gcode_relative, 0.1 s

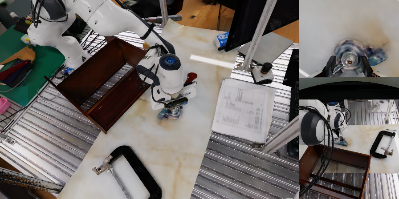R 652 -81 39, -1 0 -100, -74 -68 0, 55. Camera 857 -437 795, -38 40 -84, 88 44 -19

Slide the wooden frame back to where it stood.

G91 G1 X-3.2 Y0.2 Z17.3 A0.0 B-0.1 C-1.4 S56.3
